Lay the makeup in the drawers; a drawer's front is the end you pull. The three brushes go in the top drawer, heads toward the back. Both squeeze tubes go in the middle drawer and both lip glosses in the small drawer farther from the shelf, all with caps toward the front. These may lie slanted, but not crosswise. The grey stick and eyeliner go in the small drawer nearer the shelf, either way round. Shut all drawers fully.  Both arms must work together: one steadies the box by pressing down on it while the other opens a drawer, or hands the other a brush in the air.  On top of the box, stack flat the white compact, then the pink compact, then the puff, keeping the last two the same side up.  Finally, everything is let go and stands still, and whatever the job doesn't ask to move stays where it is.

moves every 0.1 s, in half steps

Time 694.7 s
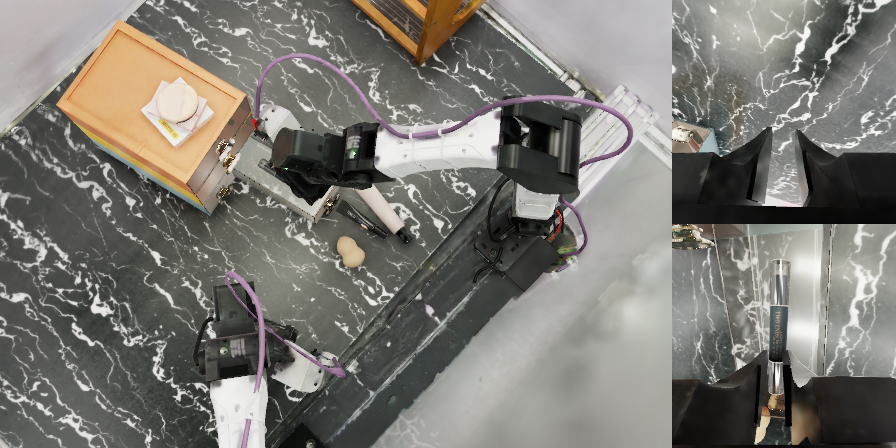C577 R482805334449584517555517582016 L465796271511598514470517406023

R490512501503496506490
R489506500503496506490
R489500500503496506490
R489494500503496506490
R489494500503496506490
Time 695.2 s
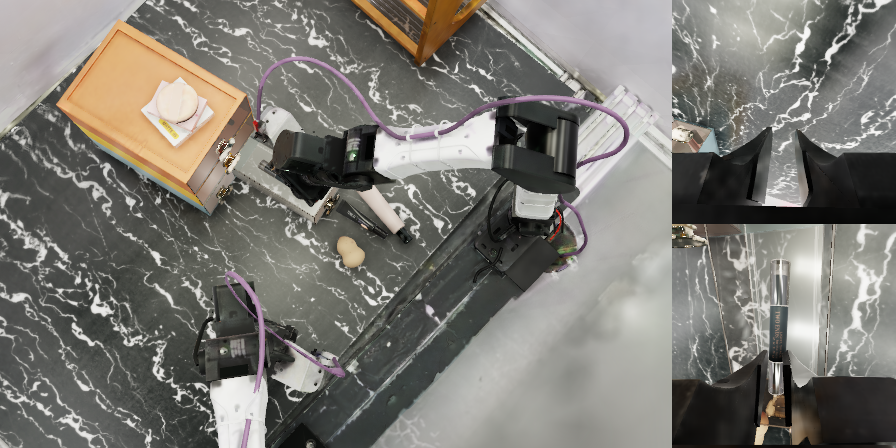C577 R482807334448584517555517582016 L465796271511598514470517406023

R492494500503496503490
R492494500503496503490
R494496500503496503490
R494496500
R494496500
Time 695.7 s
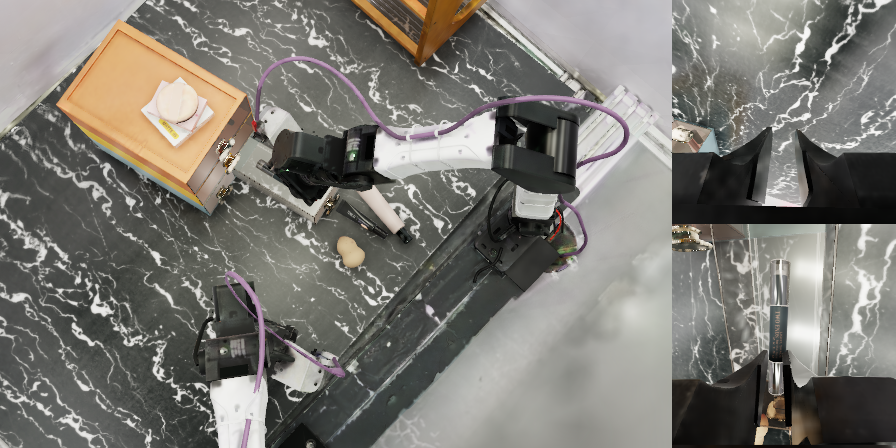C577 R481806334447583517554517582016 L465796271511598514470517406022

hold
hold
hold
hold
R501498499500500500514
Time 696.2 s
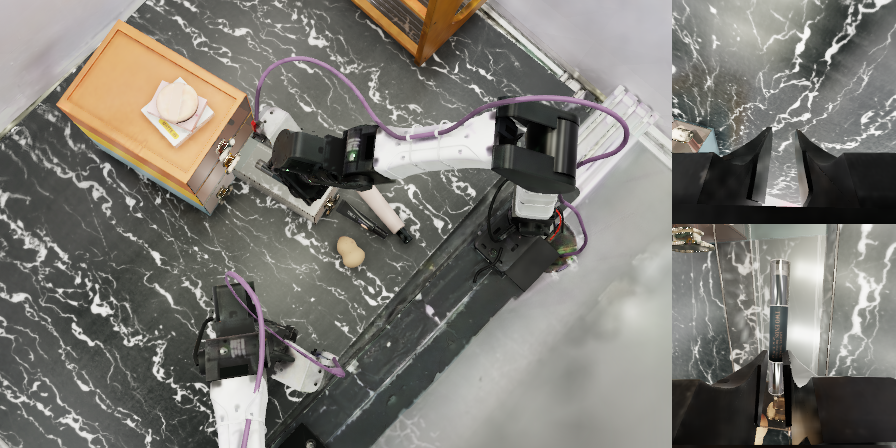C577 R481806334447583517553517583016 L465796271511598514470517406022

R500498500500500500509
R501500499500500500508
hold
R503476497
R507454496
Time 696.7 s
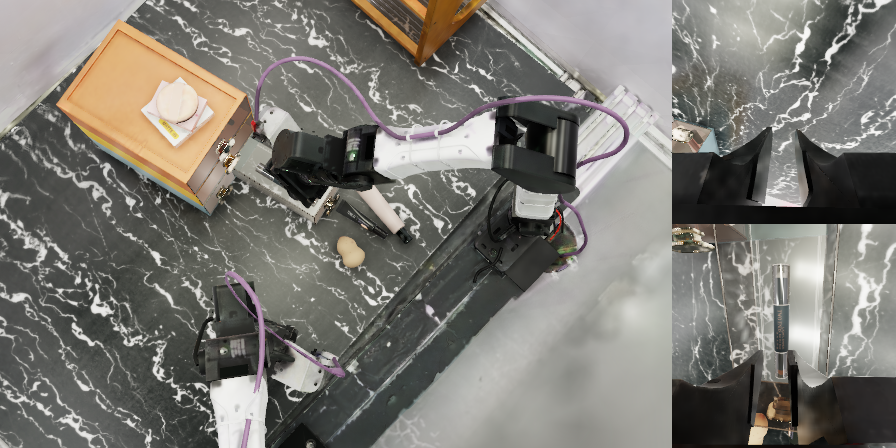C577 R481806334447583517553517583025 L465796271511598514470517406022

R511430494
R511406494
R521394499501496504500
R540398503501494501500
R568424515504490496500
